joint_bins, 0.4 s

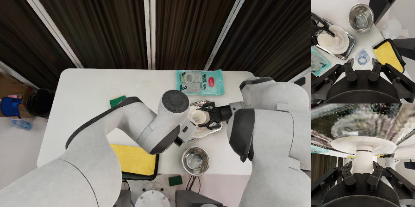R joints 2 41 -27 -118 68 85 -30, 459 -228 69, -9 94 -34, -100 -10 0, 68. L joints -39 -3 -1 -141 0 138 44, 361 -56 183, 0 0 -100, -77 64 0, 62. Camera 189 -5 896, 39 0 -92, 1 -100 1

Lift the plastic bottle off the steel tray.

128 128 128 129 128 128 128 210 128 128 128 128 128 128 128 174
